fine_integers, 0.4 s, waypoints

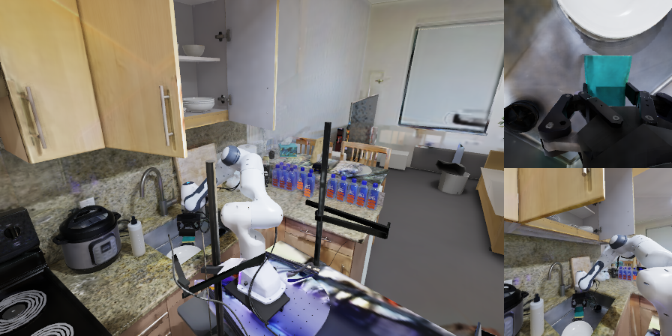R 590 -41 -76, -2 7 -100, 61 79 4, 66. Camera -667 680 883, 66 -67 -34, -71 -70 0
59035,-4127,-7595,-9893,-29319,-931,6629

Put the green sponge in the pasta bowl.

47872,5929,-5861,-5652,-30851,-264,5293
